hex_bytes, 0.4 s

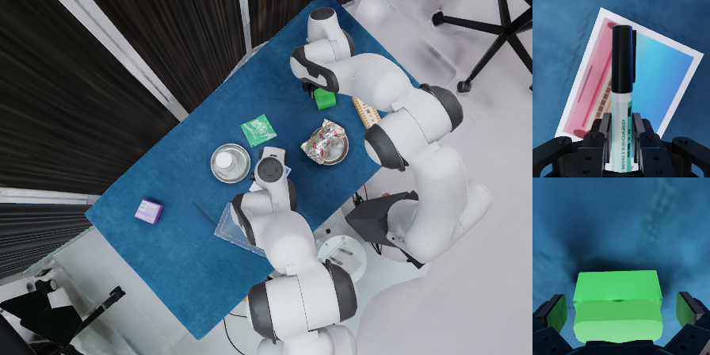R 196 1470 445, 13 90 -42, 96 -1 28, 85. L 8 1467 134, 0 100 0, 99 0 -16, 15. Camera 1496, 0 99 10, 100 0 0

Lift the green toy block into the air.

8088007FE80080080000A8047FD7D07EC807808819
